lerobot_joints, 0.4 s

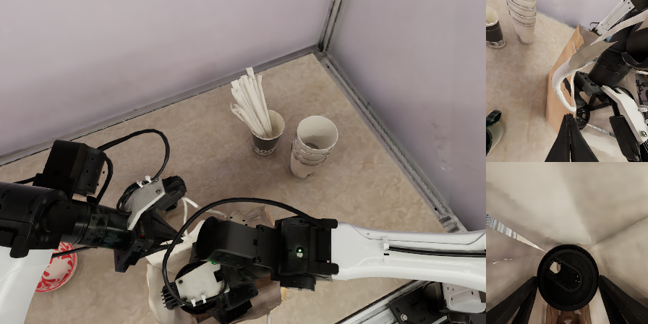R joints 58 107 91 -37 -15 -27, 221 42 168, 8 62 -78, 100 -2 8, 86. L joints -33 127 138 -92 48 44, 296 55 247, -33 -67 -66, -90 2 43, 2. Camera 153 -1 762, 39 -18 -90, -42 -91 0
{"right_j1.pos": 58.0, "right_j2.pos": 107.3, "right_j3.pos": 91.2, "right_j4.pos": -37.4, "right_j5.pos": -15.2, "right_j6.pos": -27.2, "right_grip.pos": 91, "left_j1.pos": -33.4, "left_j2.pos": 127.2, "left_j3.pos": 138.4, "left_j4.pos": -92.4, "left_j5.pos": 48.0, "left_j6.pos": 43.7, "left_grip.pos": 2}

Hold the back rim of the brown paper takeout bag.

{"right_j1.pos": 58.8, "right_j2.pos": 105.6, "right_j3.pos": 94.3, "right_j4.pos": -43.8, "right_j5.pos": -13.5, "right_j6.pos": -27.5, "right_grip.pos": 86, "left_j1.pos": -33.6, "left_j2.pos": 127.8, "left_j3.pos": 139.7, "left_j4.pos": -93.4, "left_j5.pos": 47.8, "left_j6.pos": 44.4, "left_grip.pos": 0}
